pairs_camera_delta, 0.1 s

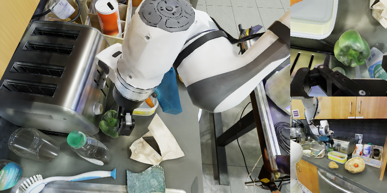R -72 51 519, -31 46 83, 7 88 -46, 87. Camera 607, 0 -46 -89

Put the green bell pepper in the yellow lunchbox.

position x=-2 y=+2 z=+1 rotation rx=-0.1 ry=+0.2 rz=-0.5 grip=-1
